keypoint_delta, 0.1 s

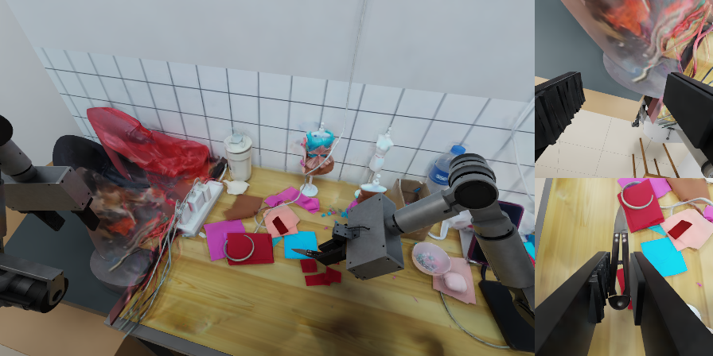R 132 503 291, -55 82 14, 25 0 97, 17. L -438 479 354, 0 100 8, 100 0 1, 72. Base. Camera 648, 0 69 73, 100 -1 0

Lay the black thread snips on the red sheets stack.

R491493502502498516493497483 L500500500499500500499500499 B500500503
